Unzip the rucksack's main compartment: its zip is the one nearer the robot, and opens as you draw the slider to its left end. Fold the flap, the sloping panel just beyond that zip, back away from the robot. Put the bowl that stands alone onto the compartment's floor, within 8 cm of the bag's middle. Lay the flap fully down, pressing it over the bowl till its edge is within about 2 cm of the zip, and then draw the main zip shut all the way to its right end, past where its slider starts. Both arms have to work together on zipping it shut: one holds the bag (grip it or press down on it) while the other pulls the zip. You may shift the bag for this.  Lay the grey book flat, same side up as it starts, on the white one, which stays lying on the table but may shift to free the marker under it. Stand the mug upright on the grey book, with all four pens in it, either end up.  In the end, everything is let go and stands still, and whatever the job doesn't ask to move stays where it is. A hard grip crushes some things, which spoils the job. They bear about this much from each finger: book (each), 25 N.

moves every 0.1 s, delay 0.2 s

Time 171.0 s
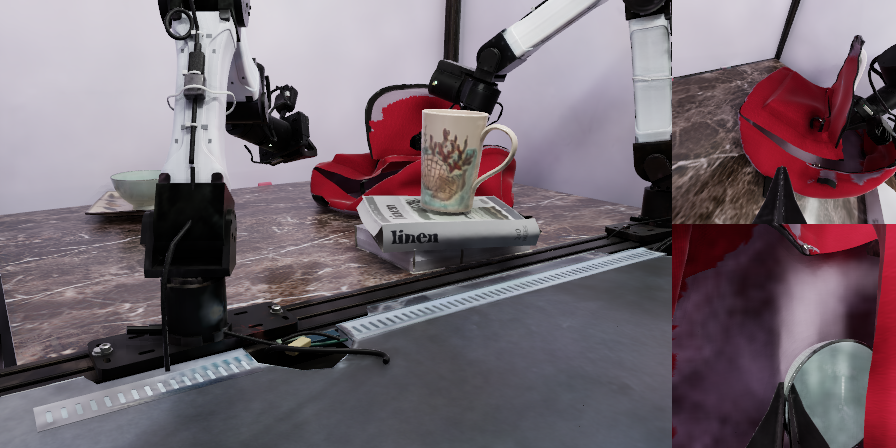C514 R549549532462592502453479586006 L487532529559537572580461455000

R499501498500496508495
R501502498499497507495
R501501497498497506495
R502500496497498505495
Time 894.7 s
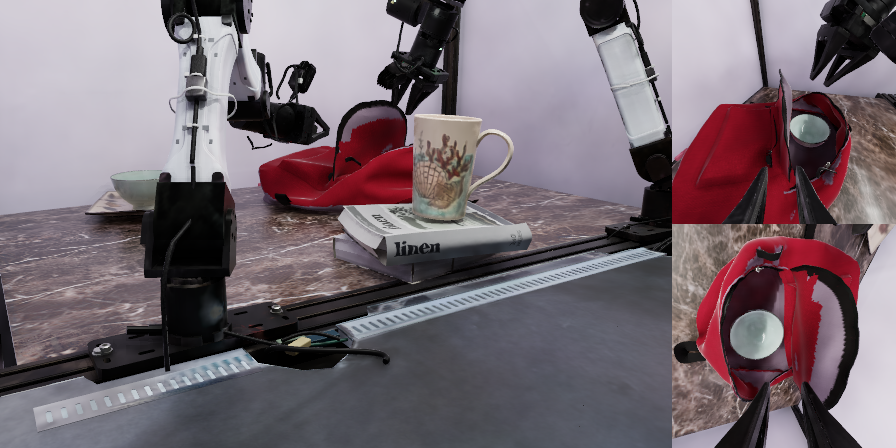C514 R530513549465590527429456555033 L490522534565523572574500433029

L499504501
L500504501
L500503508499493499500
L501503515500487499500
L508507515500488499500
L513511513499492499500
L508513509498495499500
L506515509497497499500
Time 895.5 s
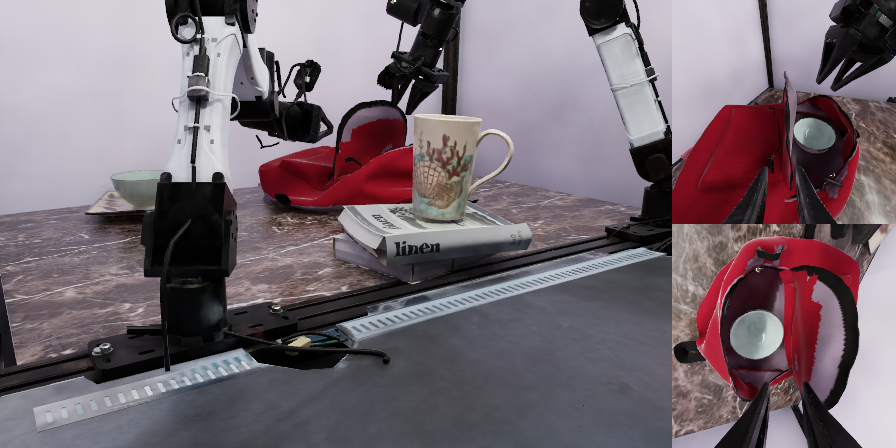C514 R530513549465590527429456555033 L493521537560522577579501438029

L505510510498499499500
L505506510
L507503511
L506502511500500500500
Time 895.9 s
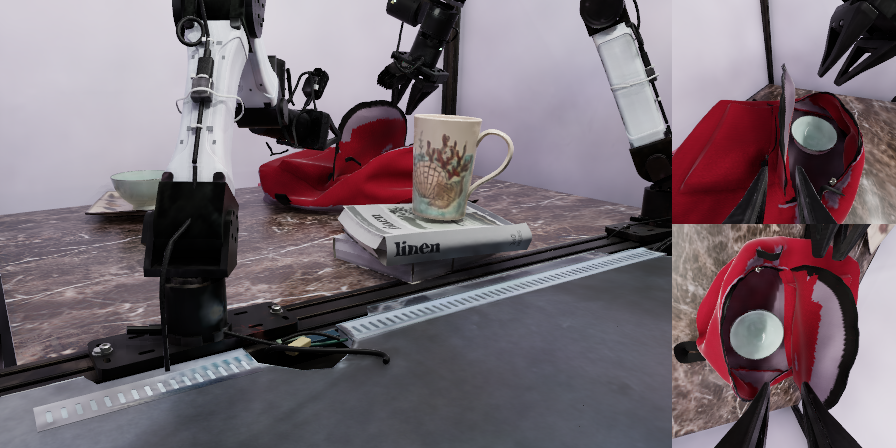C514 R530513549465590527429456555033 L495525538559524577579499439029

L506502512
L505504512500500500500
L505507512
L505508511
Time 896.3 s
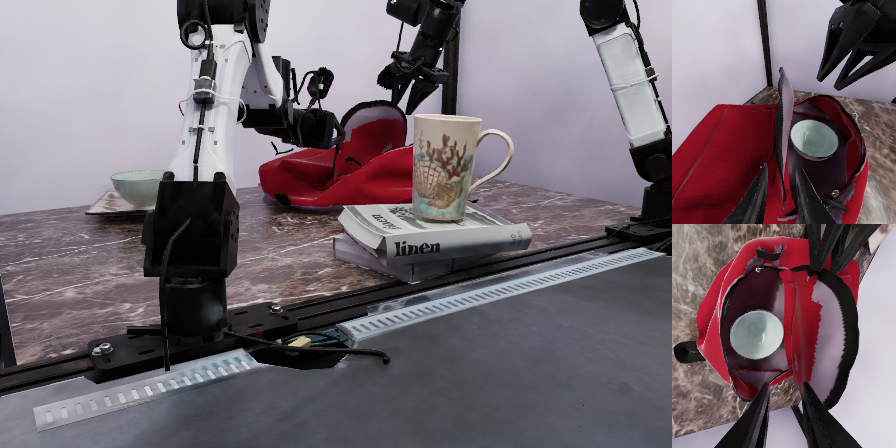C514 R530513549465590527429456555033 L498524540560523577579500438029

L504507510
L503505507
L501504506
L500504505
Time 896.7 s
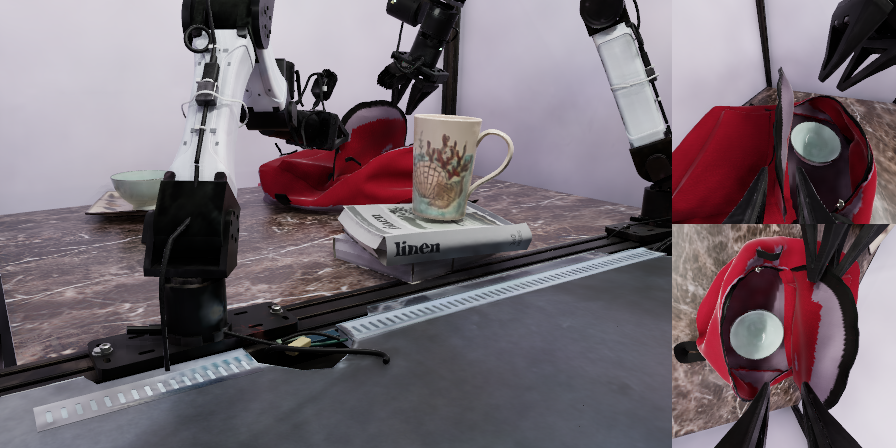C514 R530513549465590527429456555033 L499525542561523576578501438029

L499505505
L499505504
L499505504
L499505504
L500504502
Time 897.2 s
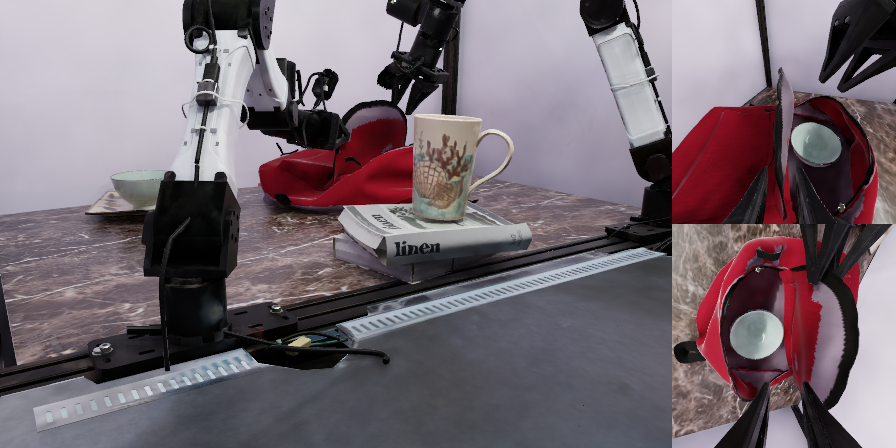C514 R530513549465590527429456555033 L499526542560523576578501438029

L500502501
hold
hold
hold
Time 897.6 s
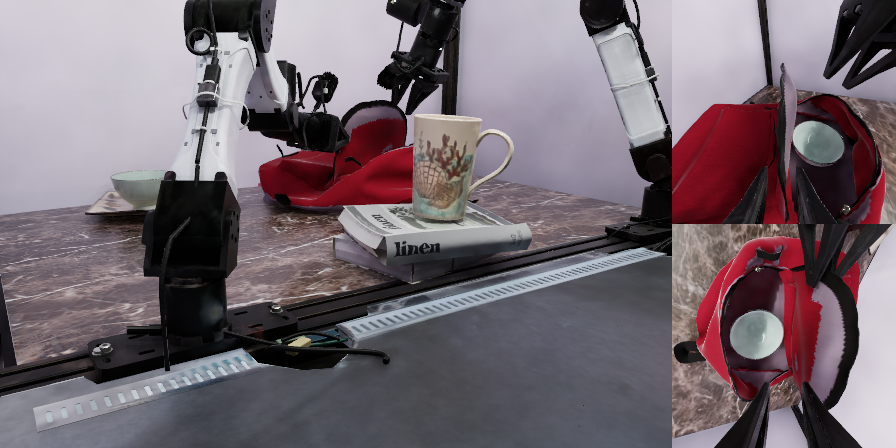C514 R530513549465590527429456555033 L499527543560524577579500439029

L500498500501501500495
L500499500501501500495
L500499500501501500490
L500499500500501500490
L500499500500501500490
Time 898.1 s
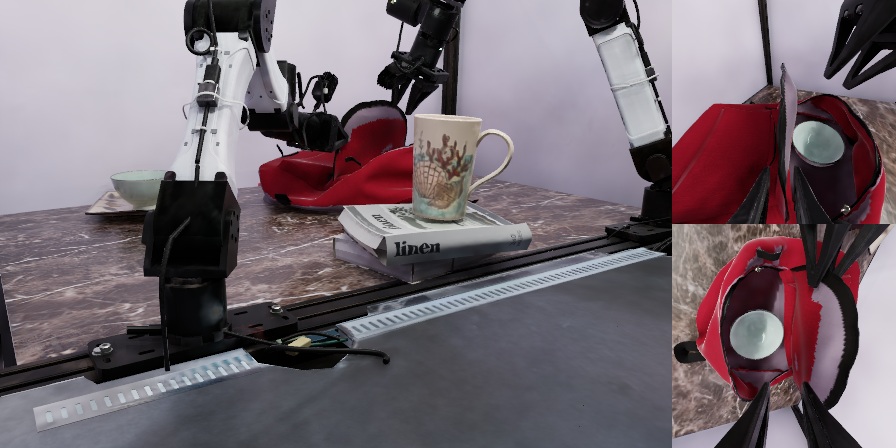C514 R530513549465590527429456555033 L499527543560524577579499439022

L500499500500501500491
L500501499500501500493
L500502499500500500495
L500502499500500500495
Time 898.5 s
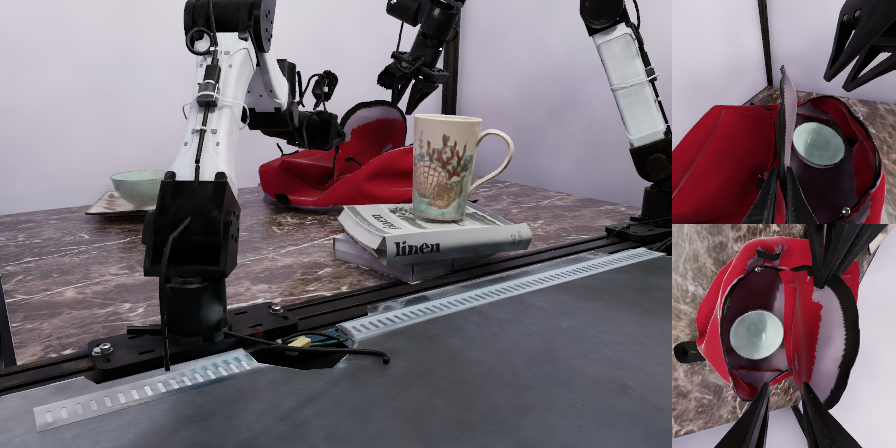C514 R530513549465590527429456555033 L499526543560523577579500438007

hold
L500502499
L500502499
L500502499
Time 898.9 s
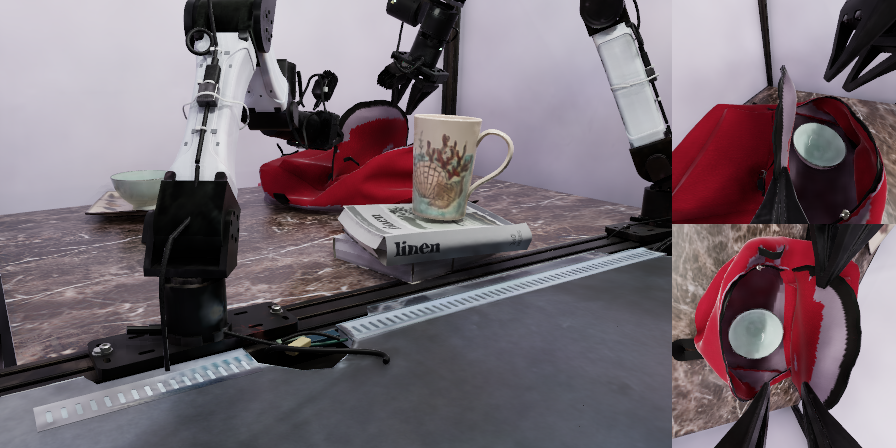C514 R530513549465590527429456555033 L499526543560523577579500439002

L500502499500501500505
L500502499
L500502499
L500502499
L500502499
L500502499
L501501499
L501501498
L501501498
L501502499
L501502498
L501501498
L501502499
L501501499
L501502499
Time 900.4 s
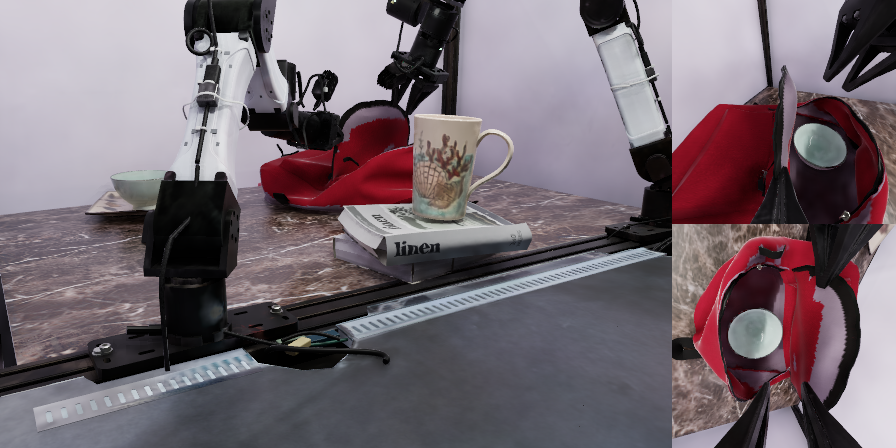C514 R530513549465590527429456555033 L499526543560523577579500438002

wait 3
L500500498497500500500
L500499498496500500500
L500496498496500500500
L500492498496499500500
L500488498496499500500
L499484498496499500500
L500480498496499500500
L500476498497499500500
L500471498
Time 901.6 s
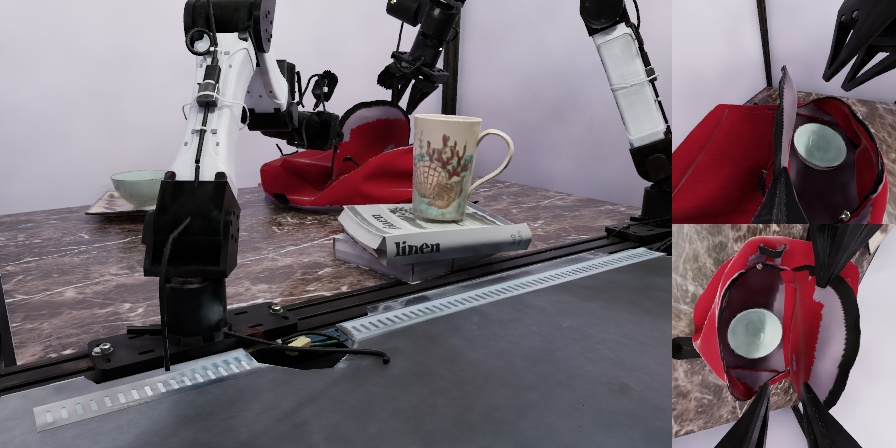C514 R530513549465590527429456555033 L499526543560523576578500438002

L500466498499499499500
L500461498500499499500
L500456499502499499500
L501456499503499499500
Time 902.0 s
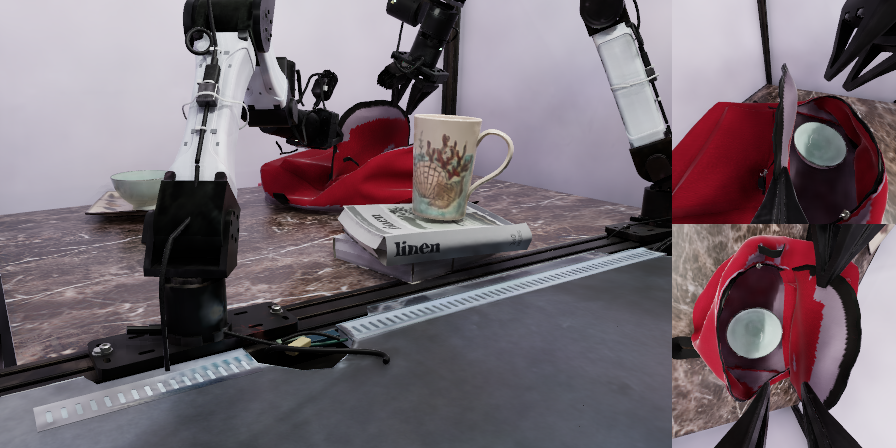C514 R530513549465590527429456555033 L499526543560526575578498438002

L501457500504499499500
L500457500505499499500
L501457500505499499500
L501457500505499499500
